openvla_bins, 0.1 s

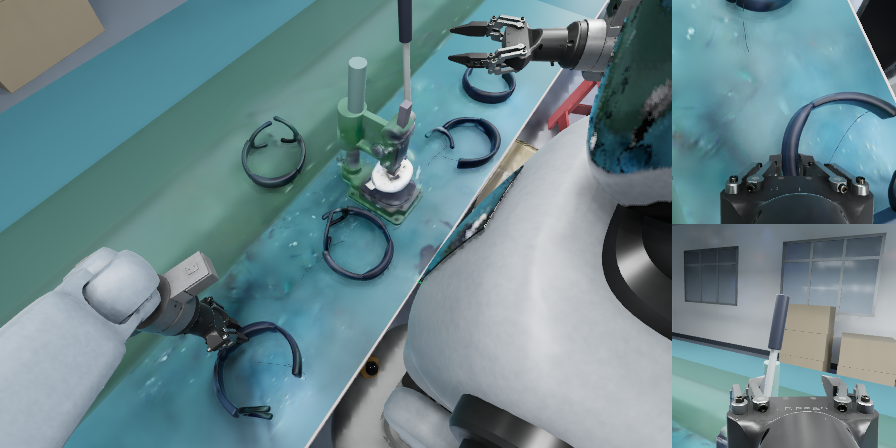R 202 -307 626, -98 -10 18, 17 -89 42, 66. L -175 210 691, 31 45 84, 52 66 -54, 20. Camera 753, -1 -50 -87

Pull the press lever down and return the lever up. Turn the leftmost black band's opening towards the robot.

135 129 143 132 143 111 173 124 126 132 128 117 110 0
